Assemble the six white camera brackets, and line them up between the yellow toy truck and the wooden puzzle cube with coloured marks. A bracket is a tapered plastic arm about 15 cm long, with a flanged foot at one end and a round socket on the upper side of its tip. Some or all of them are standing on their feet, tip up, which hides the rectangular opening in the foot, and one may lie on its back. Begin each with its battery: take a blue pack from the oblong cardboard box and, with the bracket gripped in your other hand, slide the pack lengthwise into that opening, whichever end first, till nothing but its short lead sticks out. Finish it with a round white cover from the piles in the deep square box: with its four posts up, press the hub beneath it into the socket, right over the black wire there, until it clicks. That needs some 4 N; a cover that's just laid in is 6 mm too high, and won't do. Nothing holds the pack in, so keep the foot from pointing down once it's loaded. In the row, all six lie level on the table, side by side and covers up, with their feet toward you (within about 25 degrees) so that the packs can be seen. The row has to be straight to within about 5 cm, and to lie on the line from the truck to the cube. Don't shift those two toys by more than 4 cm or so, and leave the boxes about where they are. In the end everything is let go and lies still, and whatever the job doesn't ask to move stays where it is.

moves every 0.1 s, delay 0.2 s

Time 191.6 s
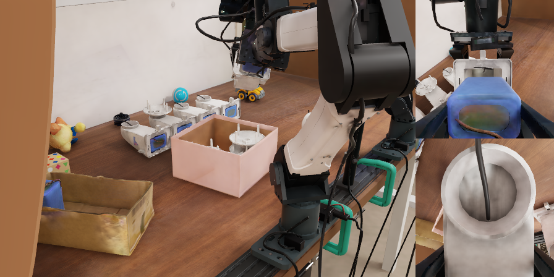C523 R523579516480589460598521498063 L526554489497531595598517498057

L498494510
L498493509
L497492510
L498494510
L498496510
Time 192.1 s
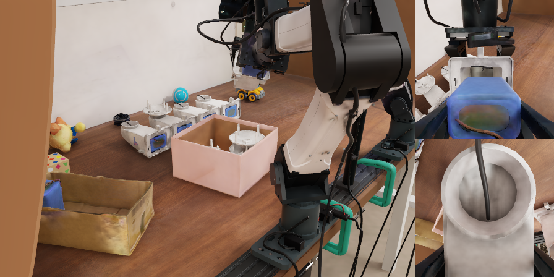C523 R523579516480589460598521498063 L526556492496533594598518498057

L498495508
L498496506
R500499498 L498496506
R500499498 L499495506
R500499498 L499495505
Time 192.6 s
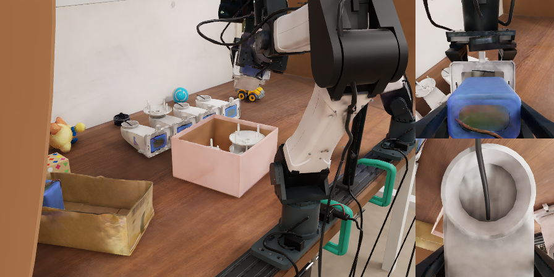C523 R523580516481590461598520498063 L526556493496532595598518498057

R500499498 L498495505
R500498497 L499495505
R500498496 L499495503
R500499496 L499496502
R501500498 L500497500
R502501502 L500498500
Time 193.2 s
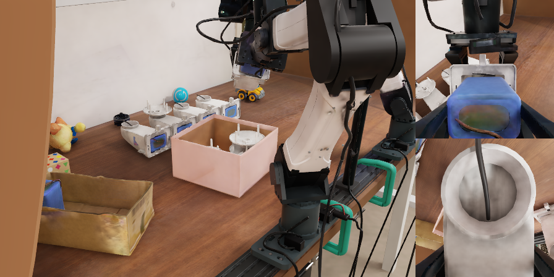C523 R523579515480589459598521497063 L526556495495532595598518499057

R502501503 L501498500
R502502503 L501498500
R502502503 L501498500
R502501503
R502501503
R502501502
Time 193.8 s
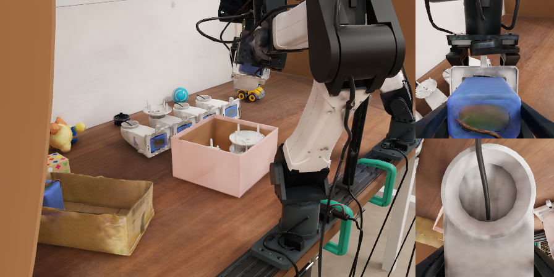C523 R523579515480589458598521498063 L526556495495532595598518499057

R501500502
hold
hold
hold
L502503500
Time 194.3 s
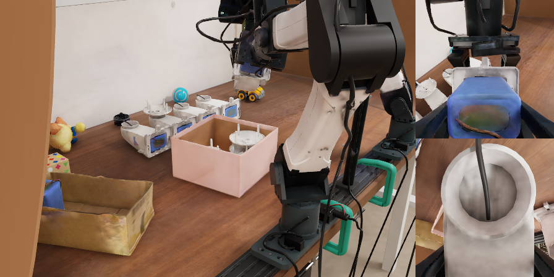C523 R523580515481589460598520498063 L526556495495532595598518499057

L504507500499500500490
L503509502
L502510505
L501512507
R499498499 L500513508
R498497496 L499516510
R498497493 L498518511
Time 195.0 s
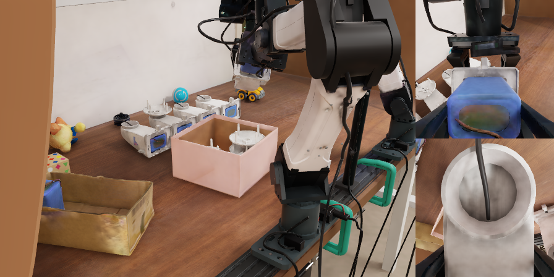C523 R524580517481590462598519497063 L526556497495532595598518499057

R497496489497498502490 L497519511
R496496485496498502490 L498518507
R497496486496498501490 L498516505
R499499494 L498513504
R500500498 L498514506
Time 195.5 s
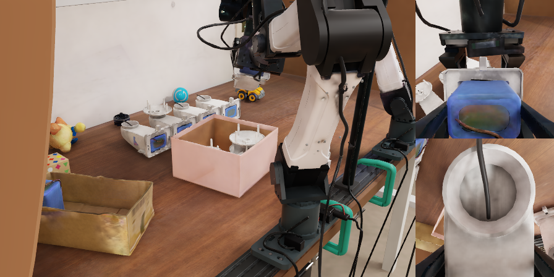C523 R523579516480590461598521499063 L526560501495532595598518499057

L499514506
L499513506
L499511503
L499510502
L499509500
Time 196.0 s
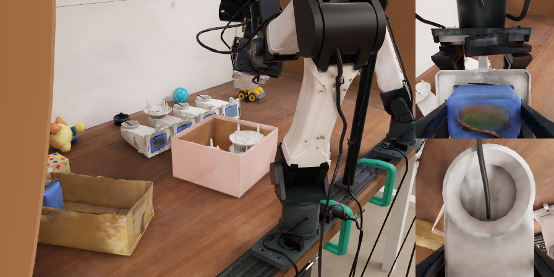C523 R524579516481590461598520499063 L525562503495532595598518499057

R499501498 L499509500
R499501498 L499509500
R499501498 L499509500
R499500497 L499509499
R499500497 L499508499
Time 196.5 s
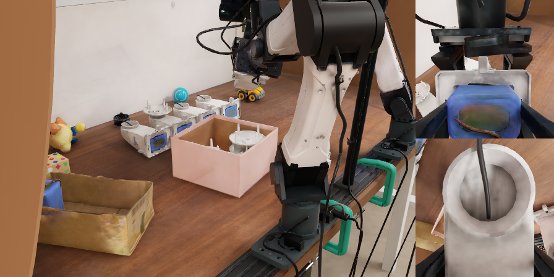C523 R524579517481590462598520499063 L525562504495532595598518499057

R499500496 L500508499
R499500497 L500507499
R499500497 L500507499
R499500497 L500507499
R499500497 L500507499
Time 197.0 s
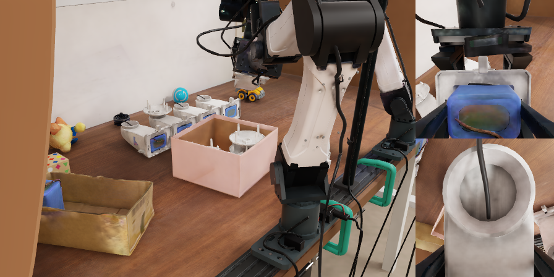C523 R524580517481591462598520499063 L525562504495531595598518499057

R499500497 L501507499
R499500497 L501507499
R499500497 L500506499
R499499497 L500506499
R499499497 L500506499
R499499497 L501505499
R499499497 L501505499
R499499497 L501505499
R499499497 L500505499
R499499497 L500505499
R499499497 L501505499
R499499497 L501505499
R499499497 L500505499498500500514
R499499497 L500505499498500500513
R499499497 L500505499498500500511
R499498499 L501507498
R500498499 L501507498
R500498499 L500507498
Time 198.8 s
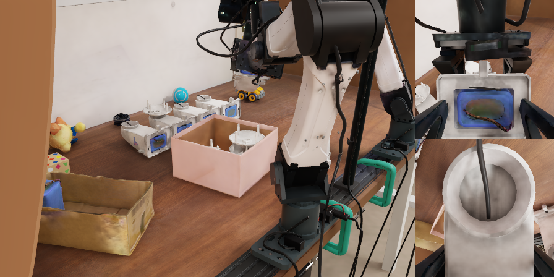C523 R523580516481590460598520499063 L525562504495530595598518499068

R500498499 L501501490
R500498499 L502495483
R500498501 L503488477
R502499506 L503482476
R503501512505500500490 L503482483
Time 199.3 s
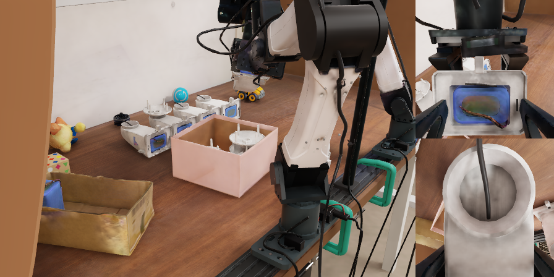C523 R523579513481588456598521498063 L526562500495535594598517499068

R504503515507501500490 L501482491505500500500
R504503515507501499490 L500487496504500500500
R504503513507500499490 L500490497503500500500
R503502511506500499490 L500490497503500500500
R502501509504500500490 L500490497503500500500
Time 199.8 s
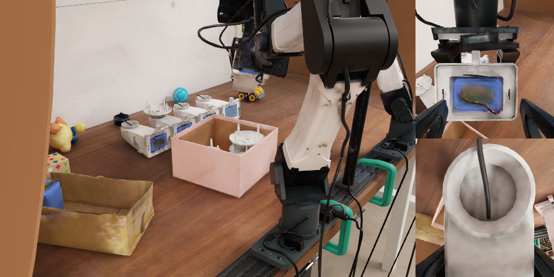C523 R523579513481588457598520498063 L526560497495535594598517498068

R501500505 L500491497503500500500
R501499502 L500494498
L500497499
hold
hold
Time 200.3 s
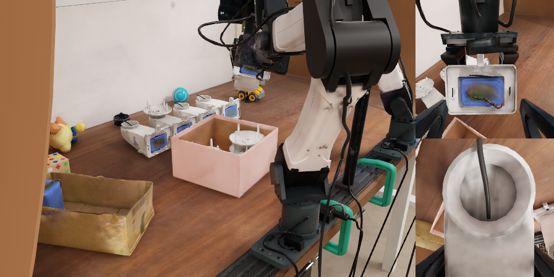C523 R523580515481590460598520499063 L527558496495532594598518499068

hold
hold
hold
hold
hold
